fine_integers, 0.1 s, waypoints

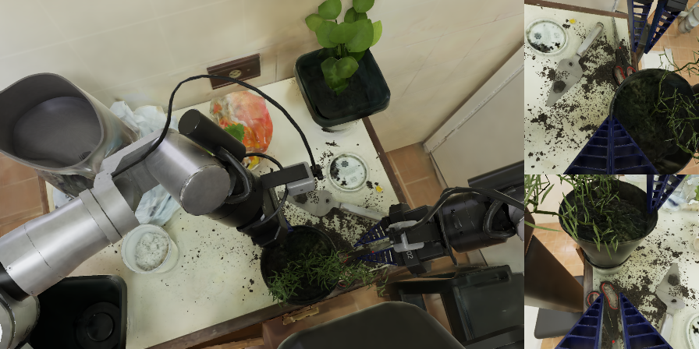R 214 -169 123, 7 79 -61, 100 -9 0, 22. L 290 -54 157, -27 -51 -81, -96 5 28, 3. Camera 179 33 840, 31 -10 -95, -31 -95 0
21435,-16932,12319,-17631,-16118,-8593,2200,28983,-5445,15693,18211,-17692,2334,289

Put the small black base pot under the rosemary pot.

21461,-16930,12344,-17575,-16096,-8656,2169,28971,-5477,15723,18227,-17696,2334,2678
